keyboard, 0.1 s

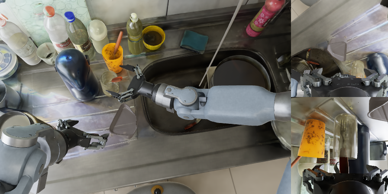R -118 822 357, -88 24 41, -42 0 -91, 103. L -152 718 152, 28 87 40, -91 12 39, 103. Camera 1112, 0 95 33, 100 0 0

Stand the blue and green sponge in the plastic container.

R> d2 s1
